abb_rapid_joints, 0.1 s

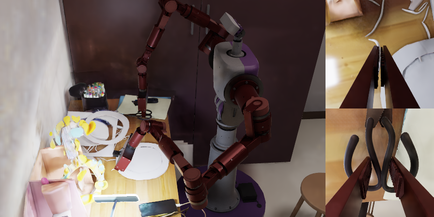R joints 32 97 90 97 7 25 8, 424 -240 49, 0 0 -100, -15 -99 0, 24. L joints 13 55 -1 -106 -54 71 -60, 576 219 76, 45 -14 -88, -28 -96 1, 2. Camera 501 1496 1272, -9 -82 -56, -99 11 0
T_ROB_R: MoveAbsJ [31.9,96.5,90.3,97.0,7.2,25.1,7.8], vmax, fine, tool0;
T_ROB_R: g_MoveTo 23.9;
T_ROB_L: MoveAbsJ [13.2,55.0,-0.6,-105.6,-54.0,70.7,-60.0], vmax, fine, tool0;
T_ROB_L: g_MoveTo 1.7;

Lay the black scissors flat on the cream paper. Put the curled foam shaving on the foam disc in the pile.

T_ROB_R: MoveAbsJ [32.2,88.3,87.5,103.9,3.7,18.2,3.9], vmax, fine, tool0;
T_ROB_R: g_MoveTo 0.0;
T_ROB_L: g_MoveTo 0.0;
